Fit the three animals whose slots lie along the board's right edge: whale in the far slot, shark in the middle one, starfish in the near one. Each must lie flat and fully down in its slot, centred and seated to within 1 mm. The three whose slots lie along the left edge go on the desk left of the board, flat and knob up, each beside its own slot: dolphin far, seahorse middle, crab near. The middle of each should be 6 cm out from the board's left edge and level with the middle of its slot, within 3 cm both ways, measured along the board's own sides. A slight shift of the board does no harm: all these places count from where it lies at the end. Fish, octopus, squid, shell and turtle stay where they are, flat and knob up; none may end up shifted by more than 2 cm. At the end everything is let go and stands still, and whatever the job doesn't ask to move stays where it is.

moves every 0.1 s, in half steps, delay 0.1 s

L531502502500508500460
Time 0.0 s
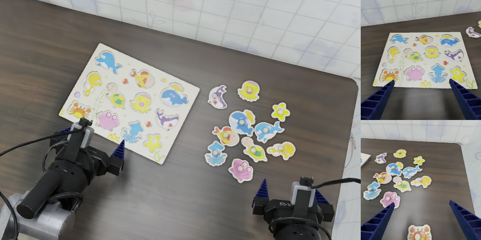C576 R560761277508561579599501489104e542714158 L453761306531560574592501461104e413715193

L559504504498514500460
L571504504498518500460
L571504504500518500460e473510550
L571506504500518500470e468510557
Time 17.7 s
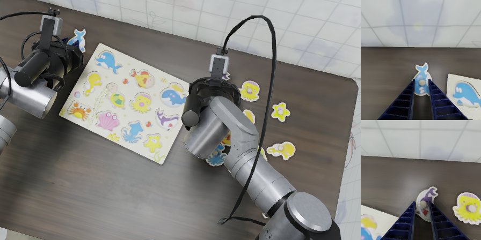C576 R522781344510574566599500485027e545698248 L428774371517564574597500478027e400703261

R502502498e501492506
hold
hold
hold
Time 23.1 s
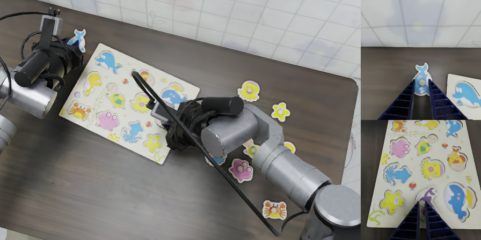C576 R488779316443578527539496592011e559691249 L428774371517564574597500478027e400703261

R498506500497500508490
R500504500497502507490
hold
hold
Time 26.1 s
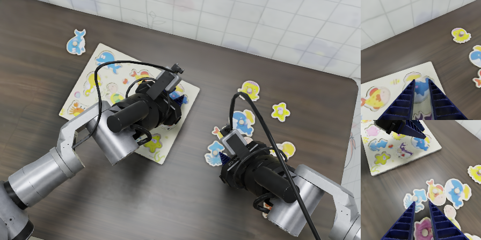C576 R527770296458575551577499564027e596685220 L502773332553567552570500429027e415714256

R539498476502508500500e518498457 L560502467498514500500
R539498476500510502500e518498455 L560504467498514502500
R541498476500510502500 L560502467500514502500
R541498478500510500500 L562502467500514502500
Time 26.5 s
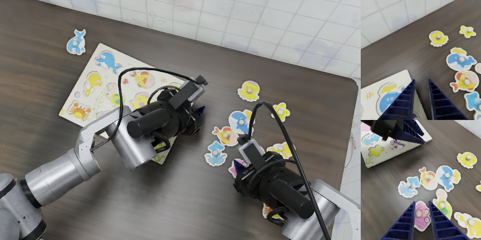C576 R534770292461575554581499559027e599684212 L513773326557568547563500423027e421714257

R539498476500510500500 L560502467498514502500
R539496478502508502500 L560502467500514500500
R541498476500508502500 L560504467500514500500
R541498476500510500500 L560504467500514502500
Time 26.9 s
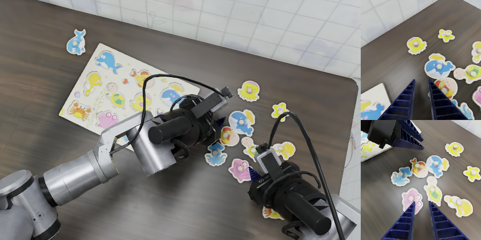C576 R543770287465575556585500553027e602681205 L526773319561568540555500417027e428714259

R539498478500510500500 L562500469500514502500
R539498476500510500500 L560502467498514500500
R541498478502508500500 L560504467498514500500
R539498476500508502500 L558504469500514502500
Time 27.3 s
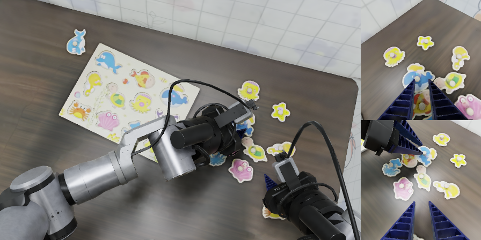C576 R552770283469575559588499547027e604677198 L539773313565569534546500411027e437713261

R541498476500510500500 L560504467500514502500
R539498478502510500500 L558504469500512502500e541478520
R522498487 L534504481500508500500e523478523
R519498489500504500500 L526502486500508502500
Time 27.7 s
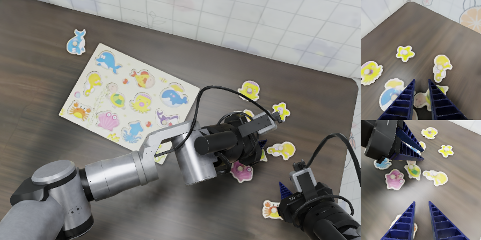C576 R560770278473574561591499541027e606674192 L551774306567569528538500408027e446710263

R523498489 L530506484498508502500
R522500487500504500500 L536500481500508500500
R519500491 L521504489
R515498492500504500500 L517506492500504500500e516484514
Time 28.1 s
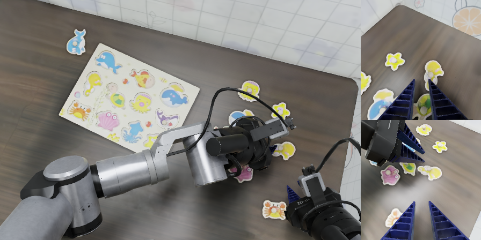C576 R564770276475574562592499538027e606672189 L557774303568569524534500406027e451708264

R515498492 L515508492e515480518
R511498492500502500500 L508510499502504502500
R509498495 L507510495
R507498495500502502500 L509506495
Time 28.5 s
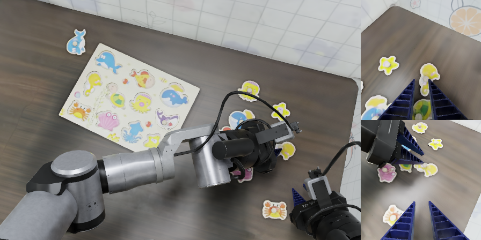C576 R567770274476575562593499536027e606671188 L560776301569569522531500405027e453705266

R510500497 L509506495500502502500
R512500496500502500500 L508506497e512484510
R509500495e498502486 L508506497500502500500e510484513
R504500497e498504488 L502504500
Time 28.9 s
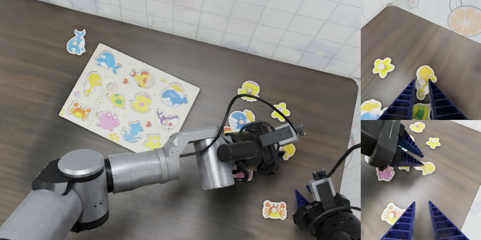C576 R569770273476574562594500535027e606670187 L562777300569569521530499405027e456704266

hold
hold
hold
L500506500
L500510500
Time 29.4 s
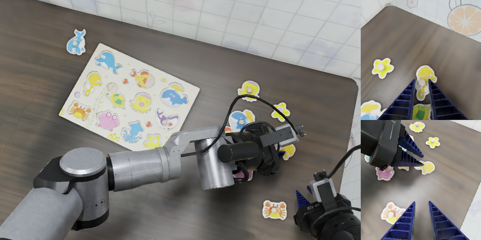C576 R569770273476574563594500535027e606670185 L562778300569569521530500405027e456703267

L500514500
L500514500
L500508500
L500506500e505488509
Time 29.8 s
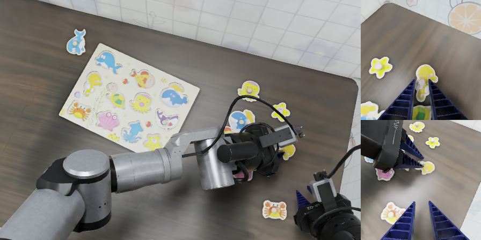C576 R569770273476574563594500535027e606670185 L562780300569569521530500405027e458703266

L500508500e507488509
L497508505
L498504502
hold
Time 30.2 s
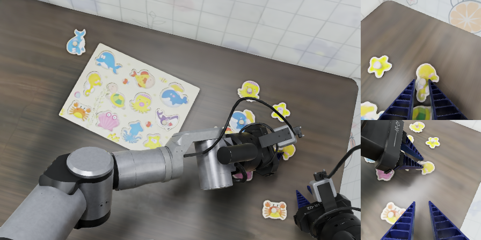C576 R569770273476574563594500535027e606670185 L562781300569569521530500405027e458702267

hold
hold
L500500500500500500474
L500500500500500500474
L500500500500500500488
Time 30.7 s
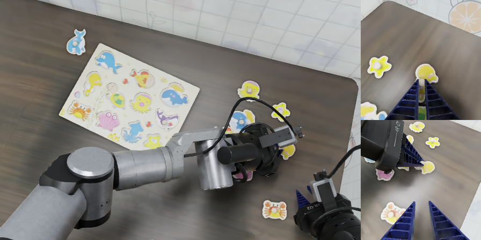C576 R569770273476574563594500535027e606670185 L562781300569569521530500405012e458702267

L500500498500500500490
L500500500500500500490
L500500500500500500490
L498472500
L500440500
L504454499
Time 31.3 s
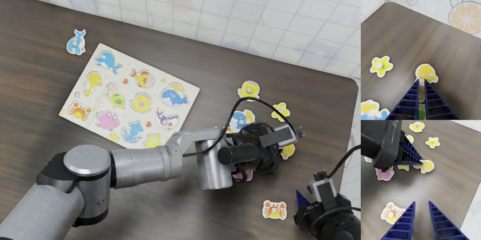C576 R569770273476574563594500535027e606670185 L562778300568570522530500405011e457702268

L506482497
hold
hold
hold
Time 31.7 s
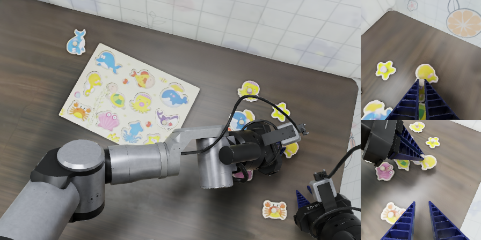C576 R569770273476574563594500535027e606671186 L562774300569569521530500404011e454701270

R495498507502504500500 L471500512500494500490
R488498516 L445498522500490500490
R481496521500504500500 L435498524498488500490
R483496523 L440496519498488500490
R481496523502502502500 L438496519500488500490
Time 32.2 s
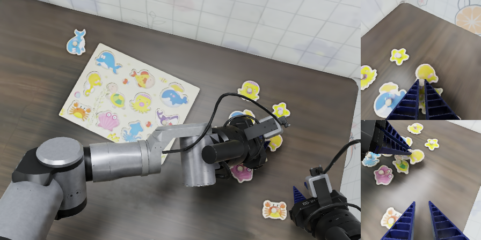C576 R568770276479574563595499532027e605674186 L551774305566570526537500407011e445703272

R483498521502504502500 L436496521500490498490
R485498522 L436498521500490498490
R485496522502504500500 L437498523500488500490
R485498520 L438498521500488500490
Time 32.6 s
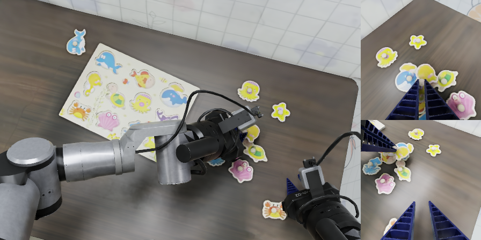C576 R564769281481574565596499529027e604679188 L536773310564570533546500411011e431704271

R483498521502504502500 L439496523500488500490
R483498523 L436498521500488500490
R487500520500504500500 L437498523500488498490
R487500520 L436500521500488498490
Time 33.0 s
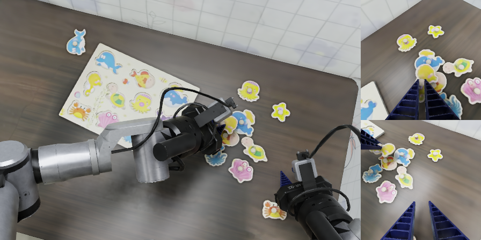C576 R561769285482573566596500526027e602684190 L522773315561570538553500416011e420704270

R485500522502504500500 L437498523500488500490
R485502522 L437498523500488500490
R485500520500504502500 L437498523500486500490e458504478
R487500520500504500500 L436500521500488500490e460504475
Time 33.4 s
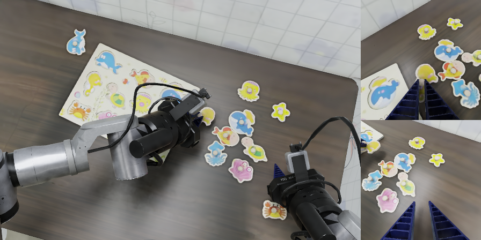C576 R558770289484573567597500524027e600688193 L510773320557570543560500420011e412704268

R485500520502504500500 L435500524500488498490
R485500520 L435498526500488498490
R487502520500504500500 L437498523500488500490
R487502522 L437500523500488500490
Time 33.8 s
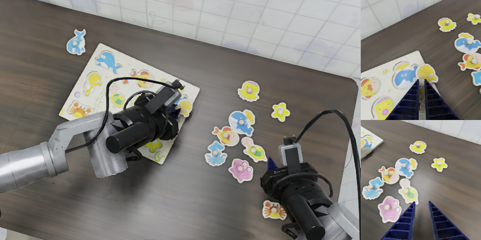C576 R555770294486572568598500521027e597693196 L494773326552570549568500427011e403703263

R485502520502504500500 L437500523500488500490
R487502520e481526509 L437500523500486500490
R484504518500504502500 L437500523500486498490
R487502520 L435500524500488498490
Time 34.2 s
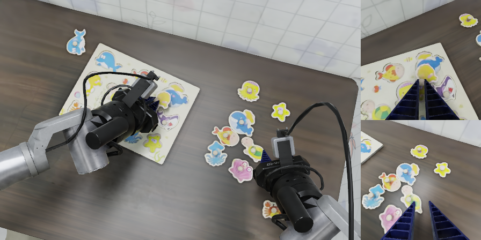C576 R551771297487572569598500519027e594697198 L482773330548570553574500433011e397700261

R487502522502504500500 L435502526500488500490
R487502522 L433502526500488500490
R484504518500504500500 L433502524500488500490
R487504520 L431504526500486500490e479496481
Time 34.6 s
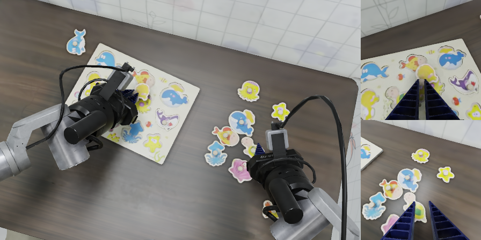C576 R549771302489571570599500516027e590701201 L469773335544569557579500439011e391697259

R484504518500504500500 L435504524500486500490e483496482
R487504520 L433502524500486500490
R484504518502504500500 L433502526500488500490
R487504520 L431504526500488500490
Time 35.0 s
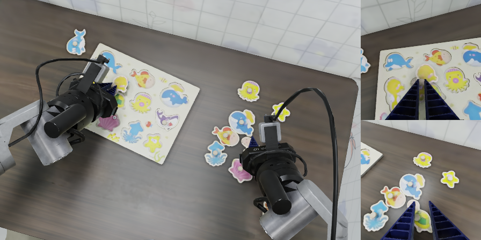C576 R545772307492570571599499513027e586705205 L454774341538569562585500448011e386695256

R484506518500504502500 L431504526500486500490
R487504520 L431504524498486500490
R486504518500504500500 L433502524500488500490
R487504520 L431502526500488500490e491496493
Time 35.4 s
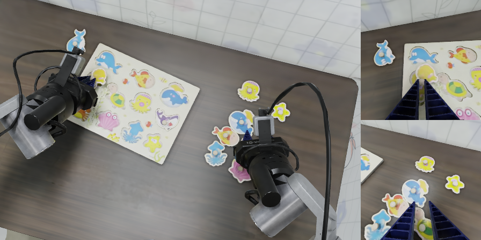C576 R542773311493570571600500510027e582707209 L440774346532569565590500456011e384692255

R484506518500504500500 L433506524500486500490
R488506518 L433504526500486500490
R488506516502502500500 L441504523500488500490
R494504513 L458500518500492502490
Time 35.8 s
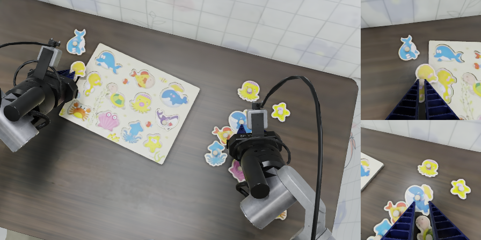C576 R540774315495569572600500507027e578709212 L426775351526570567593500464011e382691254

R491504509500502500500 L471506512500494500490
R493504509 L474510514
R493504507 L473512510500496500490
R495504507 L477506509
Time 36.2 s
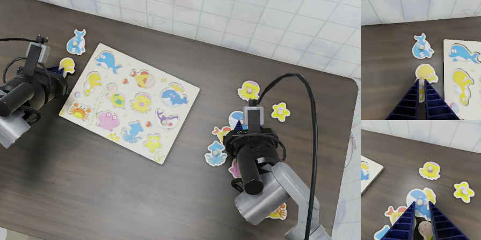C576 R538775316496569572600500506027e576710213 L421777353524570568594500467011e382690255

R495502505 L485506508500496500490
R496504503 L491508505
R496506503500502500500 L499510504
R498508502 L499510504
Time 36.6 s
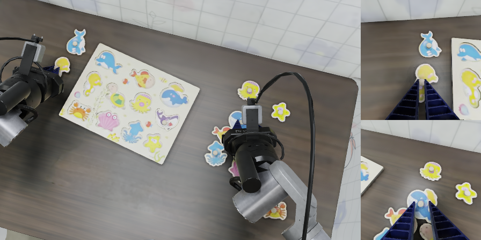C576 R538776317496569572600500506027e575711214 L418779354522570568595500469011e383691256

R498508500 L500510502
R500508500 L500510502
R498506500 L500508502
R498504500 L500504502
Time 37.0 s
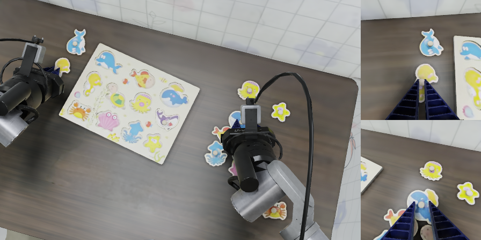C576 R538777317496569572600500505027e574711214 L418781354522570568595500469011e384692256

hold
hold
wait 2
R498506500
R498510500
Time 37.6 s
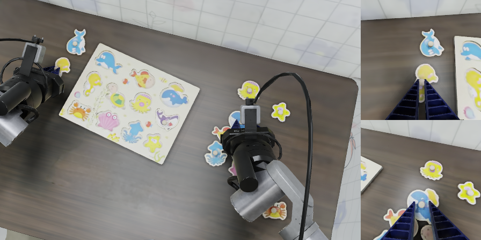C576 R537777317496569572600500505027e573711214 L418781354522570568595500469011e384692257

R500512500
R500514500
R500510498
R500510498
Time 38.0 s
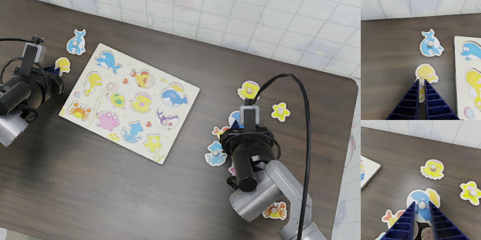C576 R537780318496569572600500505027e572712214 L418781354522570568595500469011e384692257

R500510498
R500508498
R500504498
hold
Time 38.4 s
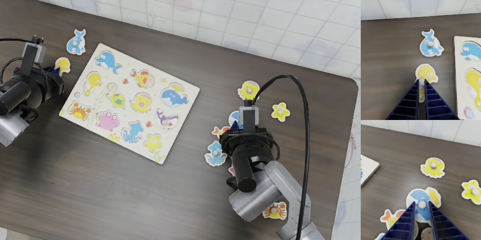C576 R537781318496569572600500505027e572712214 L418781354522570568595500469011e384692257

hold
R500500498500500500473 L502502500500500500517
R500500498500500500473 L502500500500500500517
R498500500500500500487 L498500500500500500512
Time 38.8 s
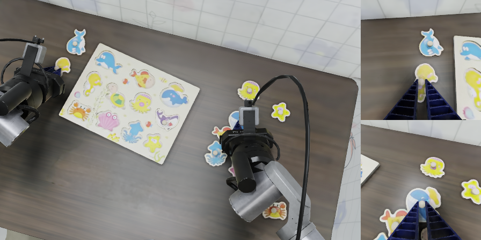C576 R537781317496569572600500505012e572712214 L418781354523570568595499469026e385692257

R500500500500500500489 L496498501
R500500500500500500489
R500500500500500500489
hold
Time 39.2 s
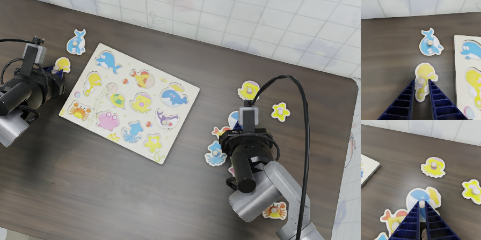C576 R537781317496569572600500505012e572712214 L418781354522570568595500469027e384691256

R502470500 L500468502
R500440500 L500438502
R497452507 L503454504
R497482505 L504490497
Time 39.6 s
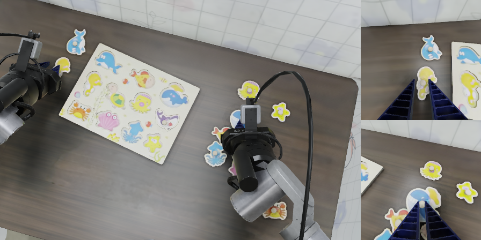C576 R537775317497570572600500505012e574711214 L418774354522570568595500469027e382688256

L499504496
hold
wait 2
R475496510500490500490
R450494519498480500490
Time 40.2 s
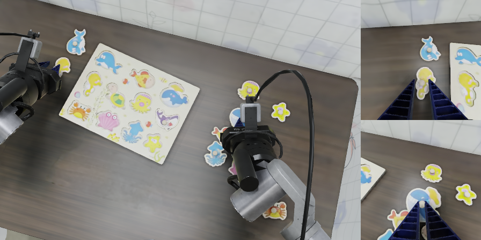C576 R536774318495570572600500507012e574710216 L418774354522570568595500469027e381688256

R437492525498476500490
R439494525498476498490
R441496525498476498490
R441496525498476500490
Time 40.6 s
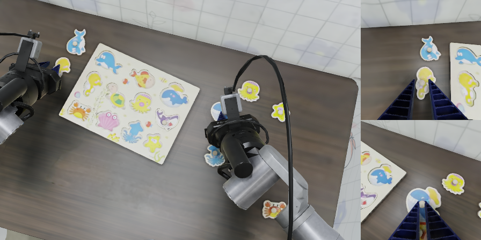C576 R524772322483571568597500524012e572708223 L418774354522570568595500469027e381688256

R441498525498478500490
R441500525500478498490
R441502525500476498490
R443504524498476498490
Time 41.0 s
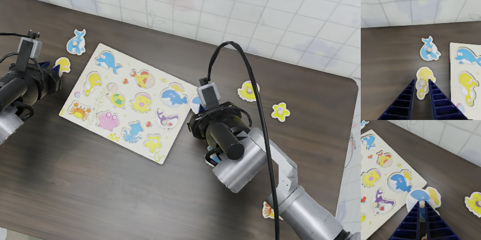C576 R511772327472572564591500541012e568704232 L418774354522570568595500469027e381688256

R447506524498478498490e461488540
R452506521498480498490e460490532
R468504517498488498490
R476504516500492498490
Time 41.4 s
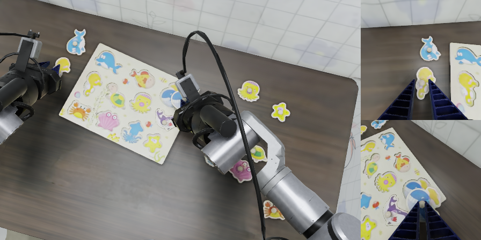C576 R500773331463573557584500555012e561702240 L418774354522570568595500469027e381688256

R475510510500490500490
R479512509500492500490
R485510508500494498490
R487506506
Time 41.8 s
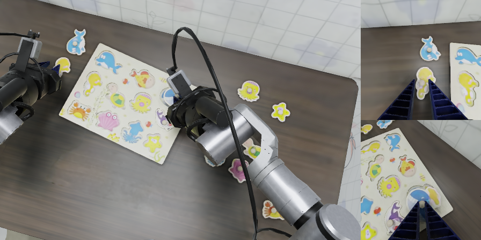C576 R495775333459574554580500560012e557700243 L418774354522570568595500469027e381688256

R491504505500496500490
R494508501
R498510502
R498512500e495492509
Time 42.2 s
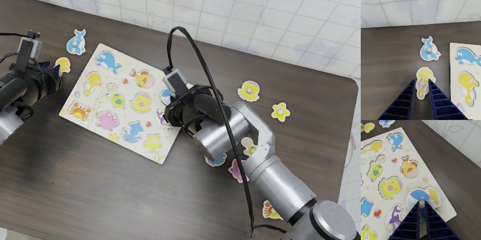C576 R493776334458574553579500562012e555699245 L418774354522570568595500469027e381688256

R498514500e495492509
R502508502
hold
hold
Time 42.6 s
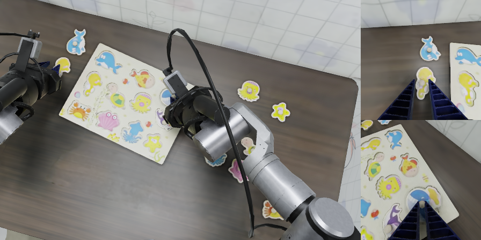C576 R493778334458574553579500561012e554699245 L418774354522570568595500469027e381688256

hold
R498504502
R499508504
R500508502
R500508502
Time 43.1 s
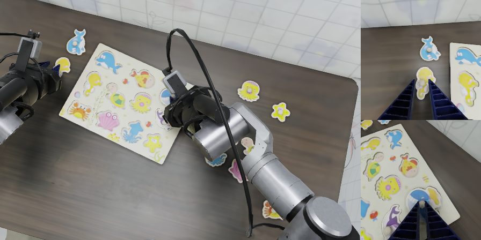C576 R493779334458574553579500562012e553699246 L418774354522570568595500469027e381688256

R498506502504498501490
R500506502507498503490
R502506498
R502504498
